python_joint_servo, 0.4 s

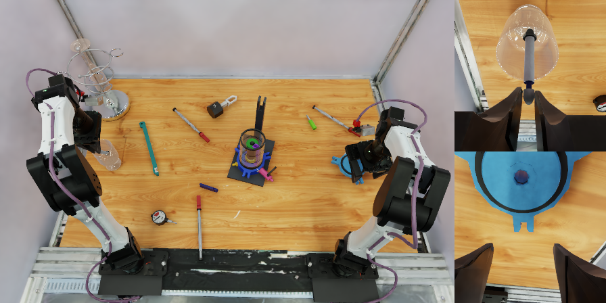R joints -20 94 65 -53 -4 -31, 266 -406 73, 13 3 -99, 19 -98 0, 66. L joints 24 104 94 -70 5 23, 318 442 152, 19 -1 -98, 1 -100 1, 11. Camera -163 7 962, 50 3 -86, 2 -100 -2
right.servo_j([-0.348, 1.647, 1.134, -0.930, -0.072, -0.537])
right.gripper.move(0.066)
left.servo_j([0.411, 1.809, 1.642, -1.223, 0.082, 0.403])
left.gripper.move(0.011)

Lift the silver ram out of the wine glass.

left.servo_j([0.418, 1.807, 1.780, -1.376, 0.080, 0.402])
left.gripper.move(0.000)
